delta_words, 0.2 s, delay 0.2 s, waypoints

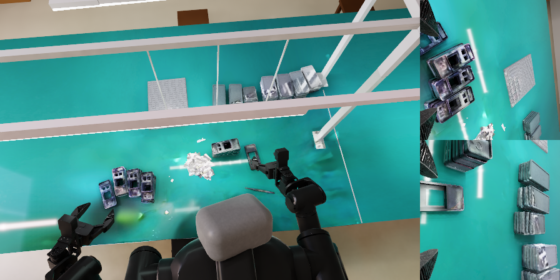R 238 1212 418, -20 65 73, 97 7 21, 92. L -432 1078 164, 21 59 78, 97 0 -25, 92. Camera 1290, -1 93 38, 100 1 0

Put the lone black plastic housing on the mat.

R left 32 down 22 near 13 tipnear 3 ccw 1 tipright 4
